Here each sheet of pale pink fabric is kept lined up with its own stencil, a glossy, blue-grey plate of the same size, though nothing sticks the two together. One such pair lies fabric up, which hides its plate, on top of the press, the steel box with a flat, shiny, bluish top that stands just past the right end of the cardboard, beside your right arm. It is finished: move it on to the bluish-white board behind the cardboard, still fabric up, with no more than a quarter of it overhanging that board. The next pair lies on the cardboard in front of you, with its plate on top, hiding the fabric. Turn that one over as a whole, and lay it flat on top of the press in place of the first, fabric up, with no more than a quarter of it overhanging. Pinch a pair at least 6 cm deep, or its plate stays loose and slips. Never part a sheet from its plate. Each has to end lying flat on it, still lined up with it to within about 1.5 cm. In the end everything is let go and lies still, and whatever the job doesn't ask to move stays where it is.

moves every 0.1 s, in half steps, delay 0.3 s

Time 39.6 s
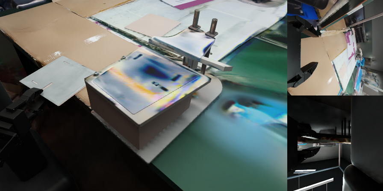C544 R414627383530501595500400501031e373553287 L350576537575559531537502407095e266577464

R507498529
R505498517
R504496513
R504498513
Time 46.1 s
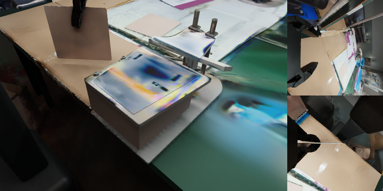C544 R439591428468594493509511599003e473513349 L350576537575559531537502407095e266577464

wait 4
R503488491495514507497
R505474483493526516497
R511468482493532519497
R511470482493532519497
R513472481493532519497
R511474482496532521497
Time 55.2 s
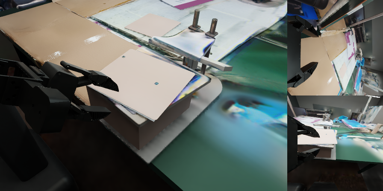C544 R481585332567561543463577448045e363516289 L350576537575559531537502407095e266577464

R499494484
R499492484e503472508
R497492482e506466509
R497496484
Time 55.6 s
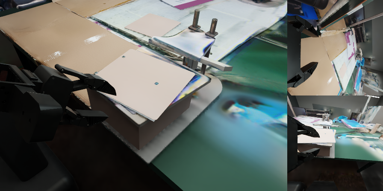C544 R480584328567561542463577448045e363510290 L350576537575559531537502407095e266577464

R499498492
R502496498
hold
hold
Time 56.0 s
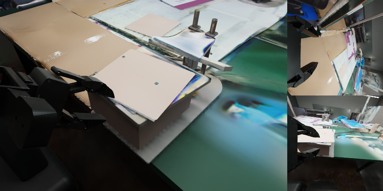C544 R479583326567561542463577448045e364507291 L350576537575559531537502407095e266577464

hold
hold
hold
hold
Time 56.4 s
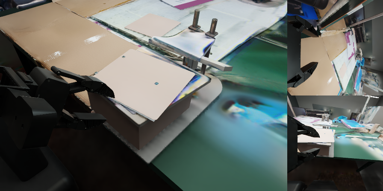C544 R479583325567561542463577448045e364506291 L350576537575559531537502407095e266577464

hold
hold
hold
hold
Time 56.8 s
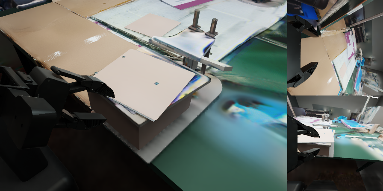C544 R480583325567561542463577448045e364506291 L350576537575559531537502407095e266577464

hold
hold
hold
hold
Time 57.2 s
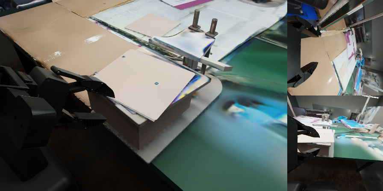C544 R480583325567561542463577448045e364506291 L350576537575559531537502407095e266577464

done
